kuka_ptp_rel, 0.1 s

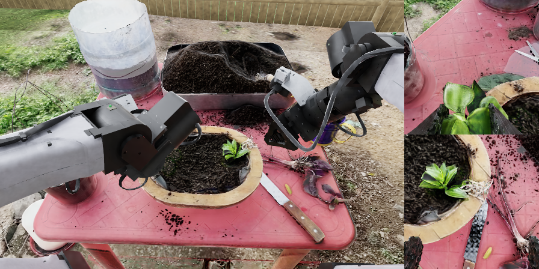R joints 0 76 72 -65 -24 -42, 287 -160 205, 33 41 -85, 72 -69 -5, 87. L joints -43 69 53 -55 -51 -68, 265 165 186, 68 43 -59, 54 -84 3, 34. Camera -75 -5 574, 68 2 -73, 3 -100 -1

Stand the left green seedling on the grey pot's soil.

R: PTP_REL {A1 1.23, A2 1.52, A3 -0.64, A4 1.25, A5 -1.11, A6 -2.82}
R: GRIP(85.8)
L: PTP_REL {A1 1.04, A2 1.35, A3 1.40, A4 -4.29, A5 -0.36, A6 -5.08}
L: GRIP(33.1)
